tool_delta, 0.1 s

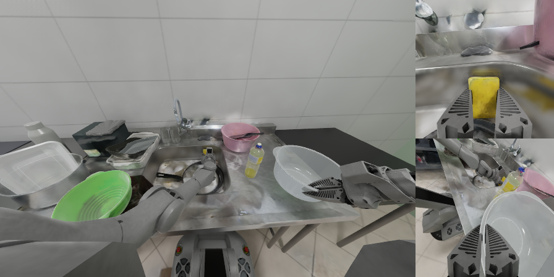R 389 429 268, -42 81 42, 38 -26 89, 8. L -4 637 735, -4 42 91, 100 8 1, 73. Base. Camera 718, 0 55 84, 100 1 0

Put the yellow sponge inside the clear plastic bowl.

R500500500500500500492 L514500492500500500499 B500500500
